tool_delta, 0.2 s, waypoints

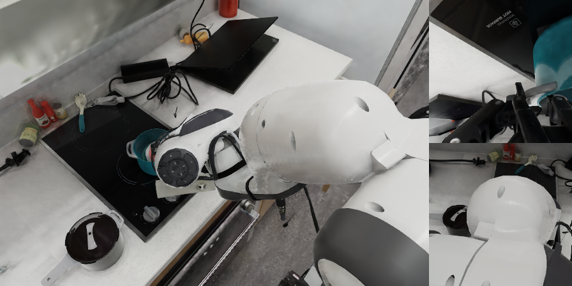R -100 688 523, -12 71 70, -99 0 -17, 22. Camera 767, 0 80 60, 100 0 0

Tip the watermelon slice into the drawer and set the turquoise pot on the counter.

R487499486500500500478
